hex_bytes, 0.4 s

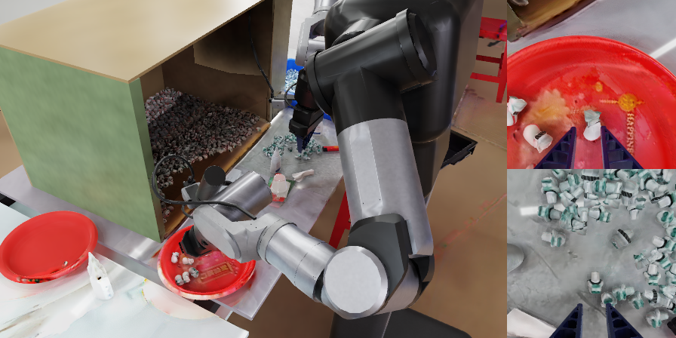R 136 705 993, -15 98 9, 56 1 83, 20. L -104 719 638, -27 83 49, 87 -2 50, 21. Camera 747, 0 62 79, 100 0 0

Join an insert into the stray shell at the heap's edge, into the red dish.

800800800800800800CF4ABA84370D9627675B5CD4
